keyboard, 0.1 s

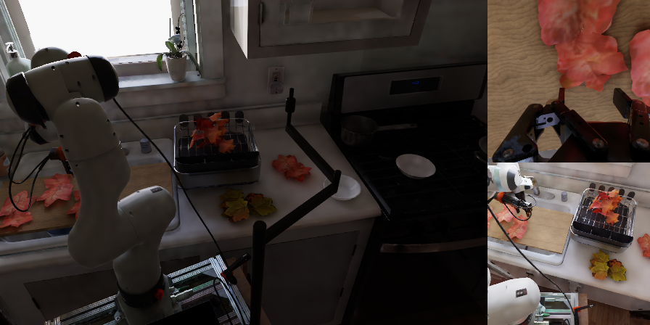R -559 878 1013, 3 99 -14, -100 3 -4, 67. Camera 936, 0 61 79, 100 -1 0

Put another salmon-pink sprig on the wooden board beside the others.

> d8 r14 w2 e1 z8
